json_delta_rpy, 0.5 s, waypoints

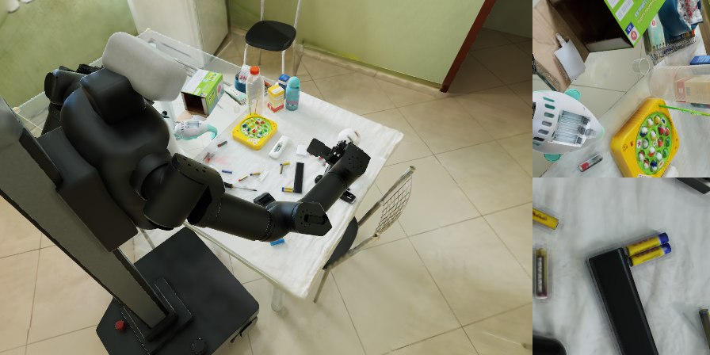R 518 -234 56, -11 29 -95, 94 34 0, 19. L 260 453 209, 74 -31 -60, -37 -93 2, 18. Camera -128 -625 1090, 42 44 -80, 73 -68 1

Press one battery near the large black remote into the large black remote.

{"right": {"position": {"x": -0.3, "y": 2.1, "z": -3.4}, "rotation": {"roll": 0.2, "pitch": -0.1, "yaw": 0.2}, "grip": 0.57}}
